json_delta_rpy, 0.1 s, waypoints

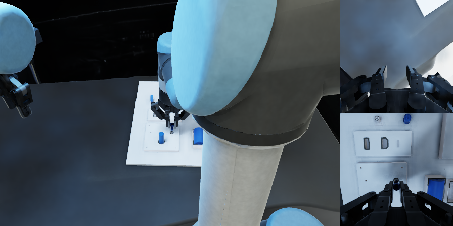R 438 -102 67, 0 0 -100, -19 -98 0, 12. L 328 247 311, 0 2 -100, -69 -72 -2, 36. Camera -124 0 723, 67 -11 -73, -16 -99 0

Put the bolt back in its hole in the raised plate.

{"right": {"position": {"x": 49.4, "y": -68.3, "z": -2.0}, "rotation": {"roll": 0.1, "pitch": -0.3, "yaw": 0.5}, "grip": 0.00}, "left": {"position": {"x": 0.1, "y": -0.1, "z": -1.0}, "rotation": {"roll": -0.1, "pitch": 0.3, "yaw": -0.2}}}
